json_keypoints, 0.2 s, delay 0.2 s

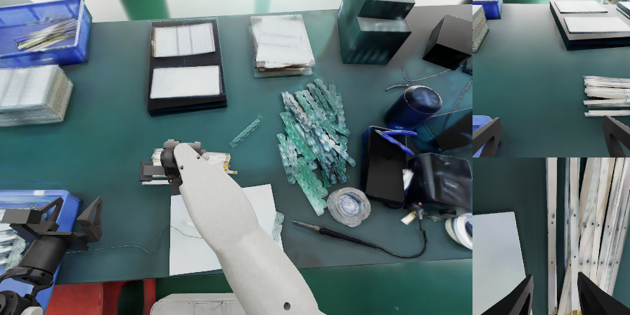R 535 13 64, 18 18 -97, 98 3 19, 39. L 451 234 134, 94 -3 -35, -3 -100 3, 89. Camera 333 -113 624, 42 0 -91, 0 -100 0
{"right": {"points": [512.7, -8.0, 180.4, 505.8, 12.4, 58.6, 563.9, 13.9, 70.0]}, "left": {"points": [338.3, 238.3, 175.7, 449.3, 179.5, 135.6, 452.1, 288.6, 132.1]}}

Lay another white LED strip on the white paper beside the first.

{"right": {"points": [520.4, 0.5, 172.7, 514.9, 21.2, 50.9, 573.3, 22.4, 63.1]}, "left": {"points": [338.3, 240.3, 173.9, 449.3, 181.5, 133.8, 452.1, 290.6, 130.3]}}
